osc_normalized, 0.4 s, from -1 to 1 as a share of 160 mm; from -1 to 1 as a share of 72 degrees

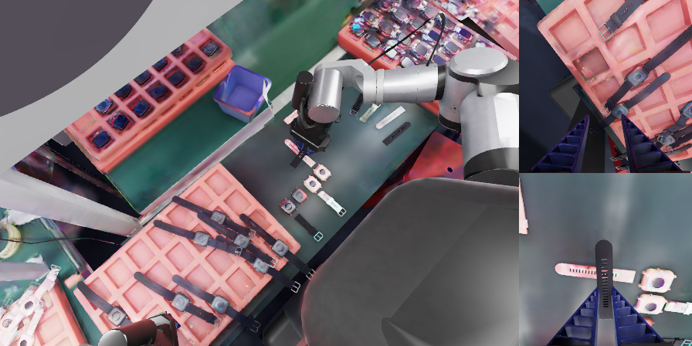R 337 -314 43, 0 0 -100, -99 -15 0, 18. L 207 249 167, 0 0 -100, 87 -49 -1, 44. Camera 176 39 862, 24 -23 -94, -70 -71 0

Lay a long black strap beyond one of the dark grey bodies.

[0.015, 0.196, -0.002, 0.001, 0.003, 0.234, 1.00, 0.000, 0.000, 0.000, 0.000, 0.000, 0.000, 0.16]
